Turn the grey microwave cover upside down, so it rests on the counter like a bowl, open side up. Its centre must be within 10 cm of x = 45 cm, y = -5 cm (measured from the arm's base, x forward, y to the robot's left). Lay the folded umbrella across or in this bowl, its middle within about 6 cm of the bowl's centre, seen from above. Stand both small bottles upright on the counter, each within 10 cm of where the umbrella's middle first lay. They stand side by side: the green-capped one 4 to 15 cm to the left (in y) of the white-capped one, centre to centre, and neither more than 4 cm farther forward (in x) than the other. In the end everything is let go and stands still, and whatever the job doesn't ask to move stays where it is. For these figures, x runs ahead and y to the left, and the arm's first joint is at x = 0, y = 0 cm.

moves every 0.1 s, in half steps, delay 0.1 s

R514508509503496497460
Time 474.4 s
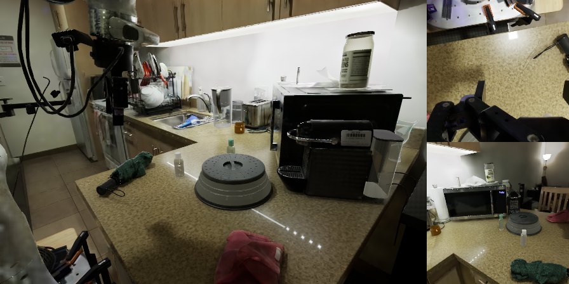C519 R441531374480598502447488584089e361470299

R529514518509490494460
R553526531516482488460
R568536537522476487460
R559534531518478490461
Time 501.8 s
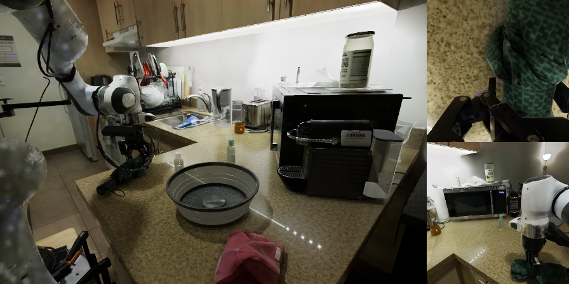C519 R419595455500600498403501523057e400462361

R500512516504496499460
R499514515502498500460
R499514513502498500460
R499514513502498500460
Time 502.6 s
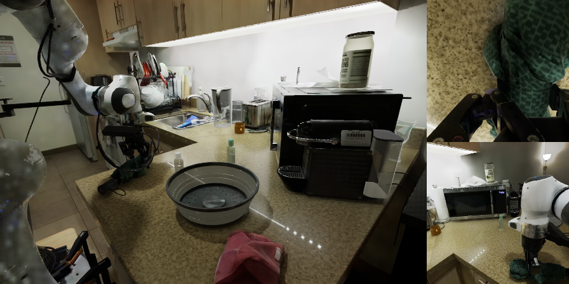C519 R419595456500600500402500522049e400462361

R499494506
R499474504
R499440504
R501406504
R500364500
R501332496
R502360489
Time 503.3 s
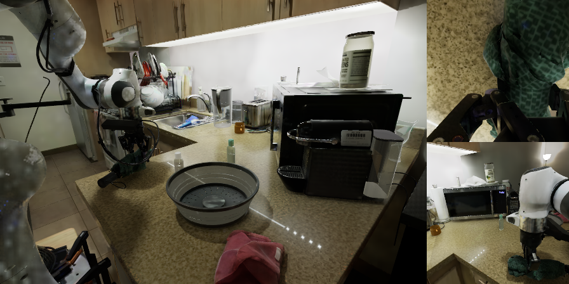C519 R418585459499600500402499522048e400460357

R515358476
R527360465
R546378450493502497490
R561394438490502500490
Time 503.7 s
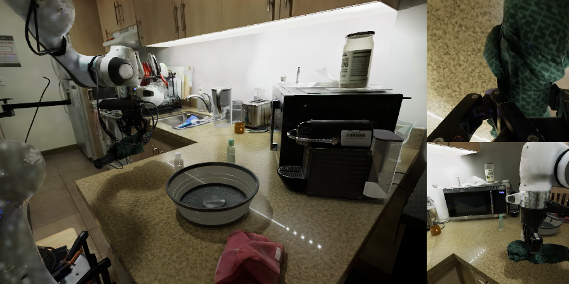C519 R420568457498600501403498522049e400457348

R570414430488500503490
R579438426487500505490
R581456425487500505490
R580466423487500505490
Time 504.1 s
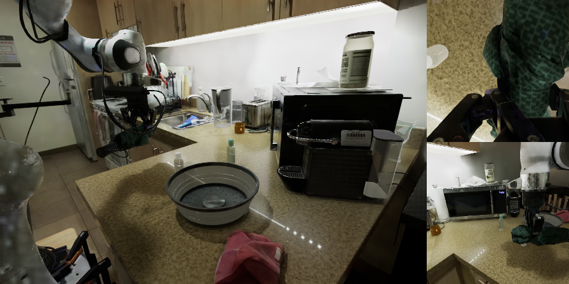C519 R431560449495600496403496523049e401456342

R554470442491500504490
R552470442491500504490
R556470440491500504490
R565468429491500506490
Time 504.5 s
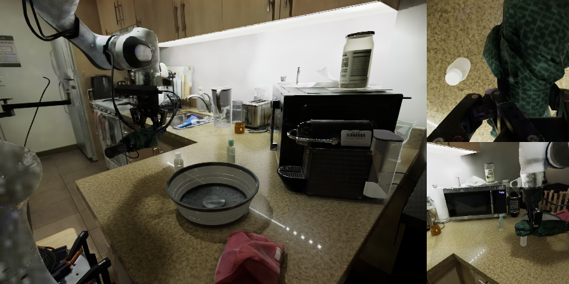C519 R440561442493599492403495523049e403456341

R552468442493500504490
R556466440491502504490
R557466437491500506490
R568466430489500507490
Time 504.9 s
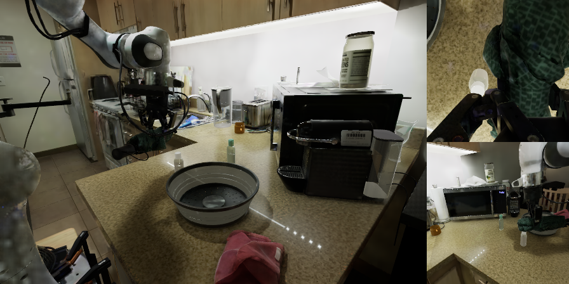C519 R449561434490599489403492524049e404456340

R555468444491500504490
R556468441491500504490
R560470441489500505490
R570472432487500505490
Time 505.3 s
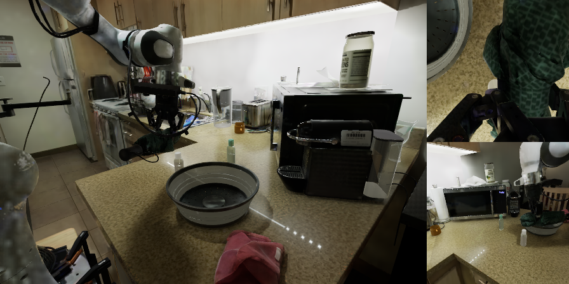C519 R457560427486598487404489524048e405456339

R559474447488500503490
R563476444488500503490
R566476441486500503490
R576476433484500504490
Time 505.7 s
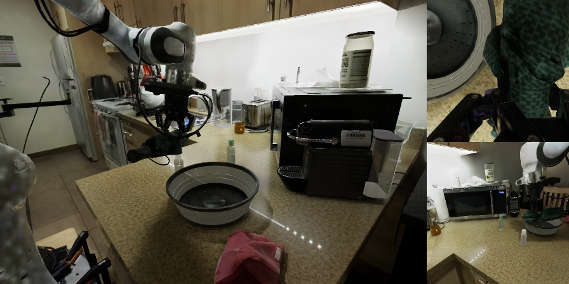C519 R465560420483597485404487525048e407457339

R561474446486500503490
R565474445486500503490
R567474443484500504490
R577474434485500506490
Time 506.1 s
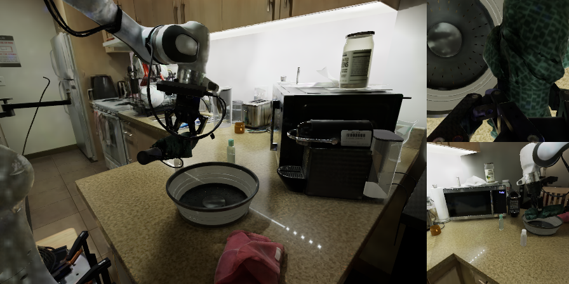C519 R474560413480596482404485526048e409457342

R561474446486500503490
R565480444485500506490
R566486441483500506490
R575490435481500507490
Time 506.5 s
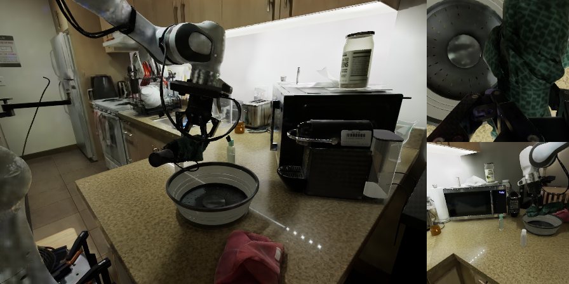C519 R483560406477595479405483526048e413459345

R575514443483500506490
R569534453484500504490
R557548464486500503490
R541560484490500502490
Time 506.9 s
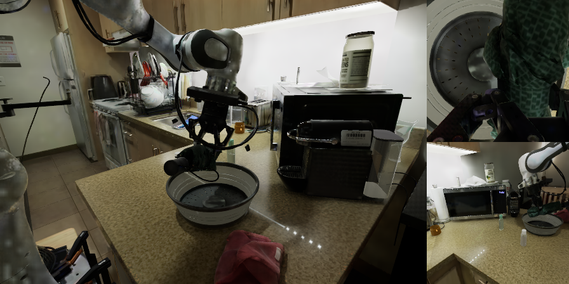C519 R492567398474593474406481527048e418461351

R531568499494500499490
R523566509
R514542509
R510534508
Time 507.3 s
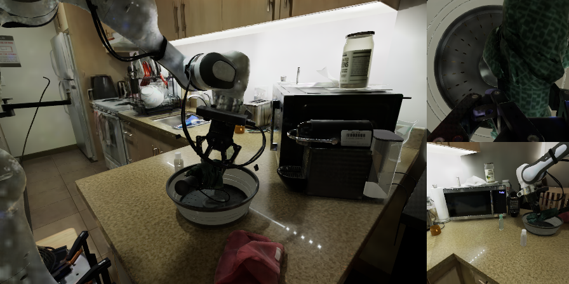C519 R495580398474592471405482527048e422465358

R506526509
R506522509
R504518507
R503512503
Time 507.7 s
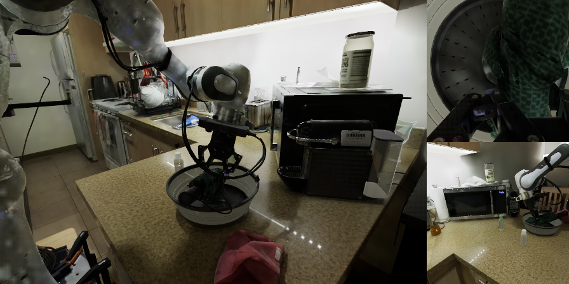C519 R496587399474592471405482527048e424468362

R503506503
R503502503
R503502505
R504504507
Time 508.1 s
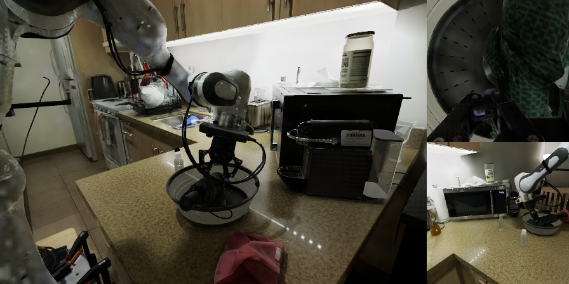C519 R496590399474592470406482527048e425469364

R504508509
R504508509
R504508507
R504506507
R504506507
R504506507
R504506507
R504506507
R504506507
R504506507
R504506507501502498526
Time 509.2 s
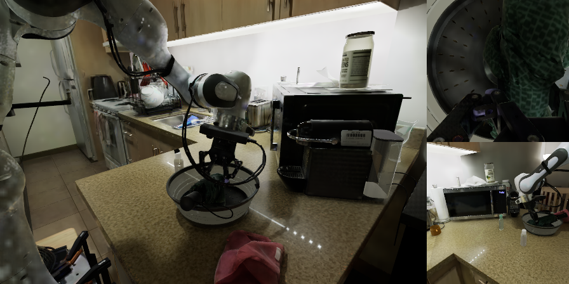C519 R496590399474592470406482527048e425469364

R504506507501502498526
R504506507501502498526
R501502504500502498518
R500496500500502500509
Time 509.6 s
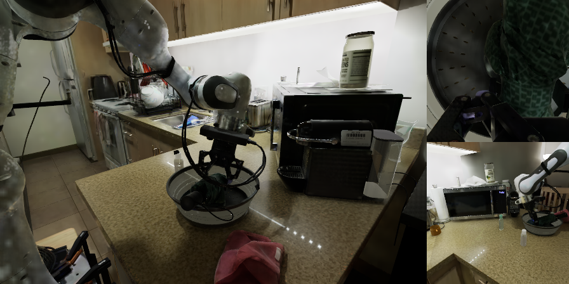C519 R497592400474592471405482527073e426469365

R500490500
R500488500
R500488500
R498490500
R496490501
R496492499
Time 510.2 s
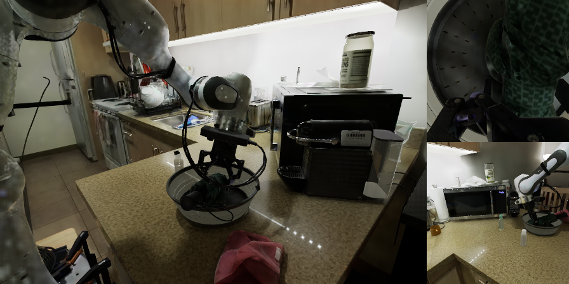C519 R497592400474592471406482528074e426469365

R496494499
R501476504
R504460509
R515428521
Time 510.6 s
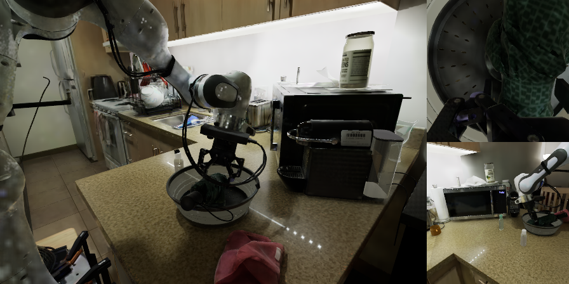C519 R497589401474592472406482528074e425469364

R525404529
R535392553501500496500
R542390574503500493500
R539418587506498490500
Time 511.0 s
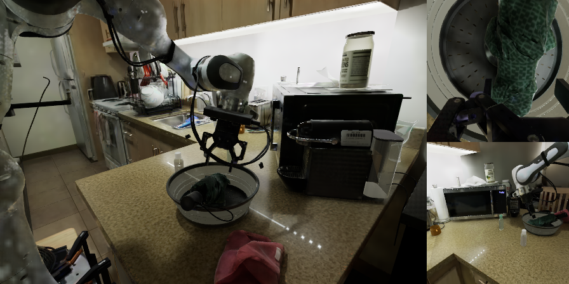C519 R501574408475593474405483527074e425468363

R533450595509498488500
R529476596509498488500
R523498573506500492500
R528508576508500490500
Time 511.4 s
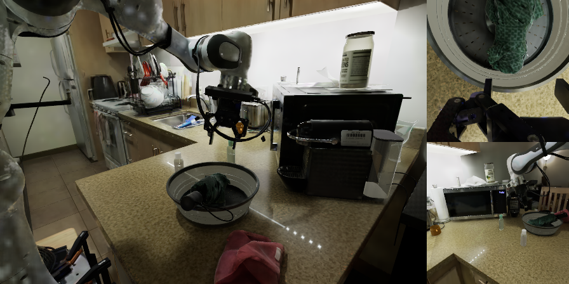C519 R504564421481596480404486525074e425469364

R532512585509500488500
R536510598511500485500
R532510583509500488500
R531510585509498488500
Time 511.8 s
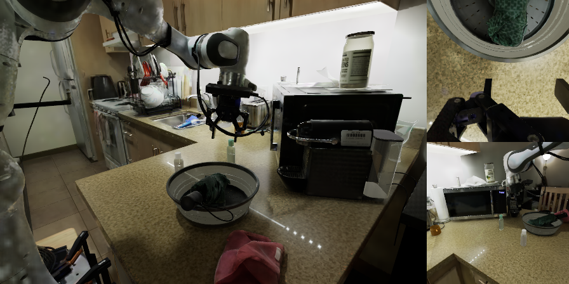C519 R506563432486598486404489524074e425470367

R534510591511498485500
R534508599511498485500
R531510585509500486500
R527512578507500488500
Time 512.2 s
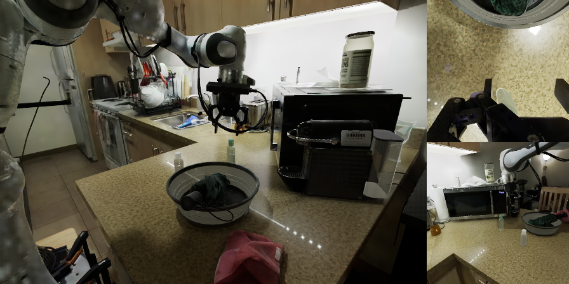C519 R509561443491599492403493523074e426473370

R527514570507500488500
R523516564506498490500
R522516558506498490500
R520516551504500491500
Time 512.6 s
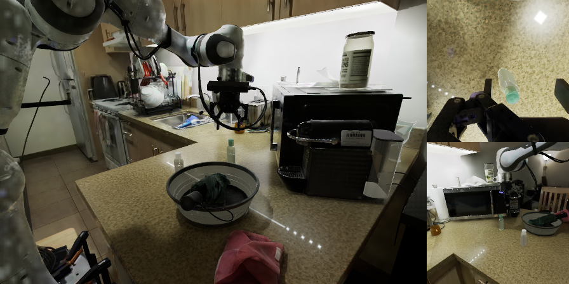C519 R511560451495600497403496522074e427475372

R519518545503500493500
R516518541503500493500
R516518539503500493500
R515518538503500493500
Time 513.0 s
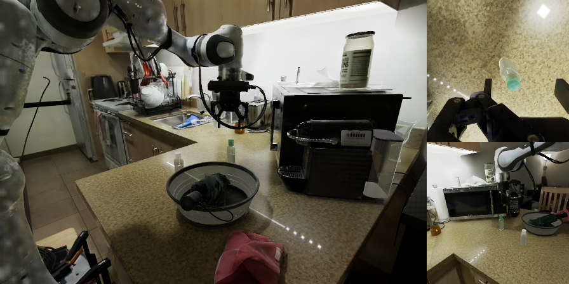C519 R513560455497600499403497523074e428476374

R513518536503498493500
R512518532501498494500
R510520526
R509520522
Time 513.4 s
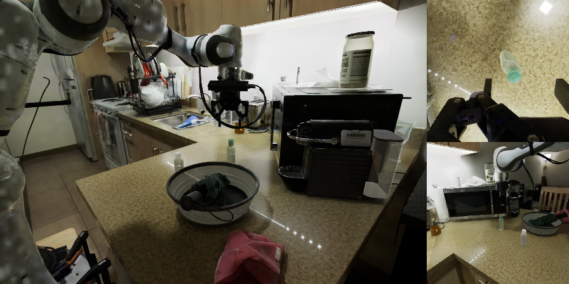C519 R513560457498600500402498522074e428477374

R509520519
R509520519
R508520515
R506514509
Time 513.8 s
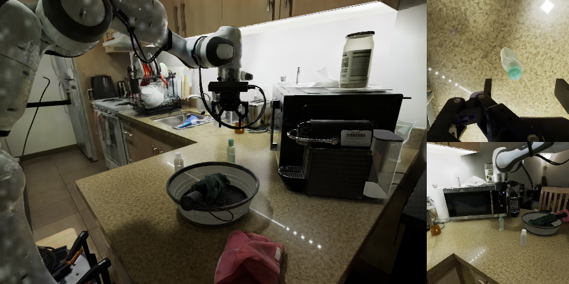C519 R513561459499600500402499522074e429478376

R507506503
R506498499
R505494495
R501494496
